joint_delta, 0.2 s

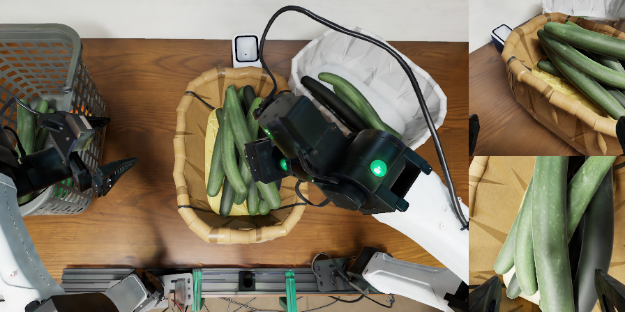R joints 45 79 85 -64 6 30, 248 -21 290, 45 30 -84, 29 -94 -17, 61. L joints 32 83 78 -85 66 89, 281 247 307, 49 -77 -41, -84 -54 0, 96. Camera 67 56 789, 33 -4 -94, -9 -100 2

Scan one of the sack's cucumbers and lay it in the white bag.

R499502497500503500499
